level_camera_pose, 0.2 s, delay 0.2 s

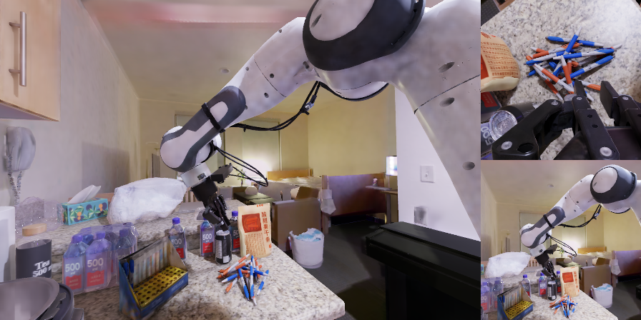R -53 208 599, 46 88 10, -19 21 -96, 23. Camera 417, 0 -1 100, 100 2 0
R487552400546588510481521404023

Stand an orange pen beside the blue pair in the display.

R484564402552581528523518404023
